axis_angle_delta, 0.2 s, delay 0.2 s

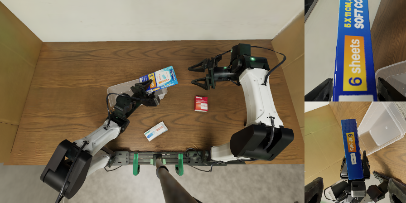R 346 -148 276, 20 86 -47, -44 -35 -83, 67. L 335 29 207, 75 -65 -13, -44 -34 -83, 43. Camera 42 19 838, 32 1 -95, 0 -100 -1

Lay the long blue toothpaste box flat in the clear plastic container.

right position: 0.2 0.9 -0.3; rotation: -0.06 -0.84 -0.54 0.8; gripper: 6.7
left rotation: 0.45 0.84 -0.29 0.1; gripper: 3.2
